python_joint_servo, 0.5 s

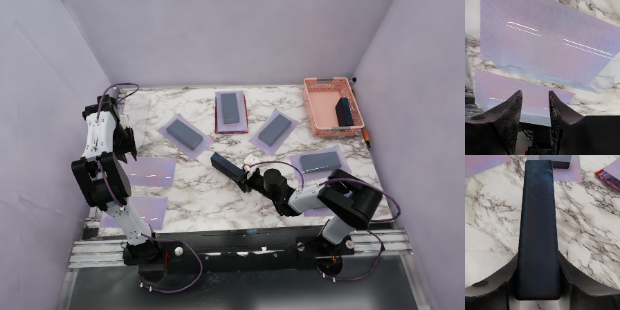R joints 49 94 22 59 0 -3, 260 0 77, 63 75 -22, 77 -64 3, 34. L joints 16 108 94 -71 1 0, 327 399 119, 8 2 -100, 26 -96 1, 30. Camera -148 45 959, 49 -3 -87, -4 -100 1
right.servo_j([0.860, 1.638, 0.389, 1.035, -0.002, -0.050])
right.gripper.move(0.034)
left.servo_j([0.278, 1.881, 1.640, -1.240, 0.016, 0.002])
left.gripper.move(0.030)

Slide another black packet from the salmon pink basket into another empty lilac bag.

right.servo_j([0.873, 1.624, 0.503, 0.921, -0.099, -0.460])
right.gripper.move(0.000)
